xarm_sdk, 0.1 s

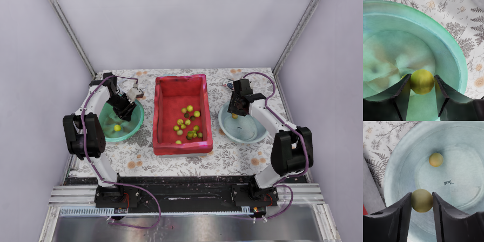R 371 -245 130, 56 -9 -82, -26 -96 -7, 32. L 356 285 117, 15 -38 -91, -82 -56 10, 34. Camera -167 17 956, 50 0 -86, -1 -100 -1
right.set_servo_cartesian([371.0, -244.9, 130.3, -175.3, -34.2, -17.8])
right.set_gripper_position(312)
left.set_servo_cartesian([356.5, 285.1, 116.6, 174.0, -23.3, -53.2])
left.set_gripper_position(336)

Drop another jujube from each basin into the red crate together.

right.set_servo_cartesian([354.8, -197.0, 199.7, -169.3, -33.7, -17.1])
right.set_gripper_position(188)
left.set_servo_cartesian([358.1, 242.1, 190.8, 168.1, -23.5, -37.0])
left.set_gripper_position(216)
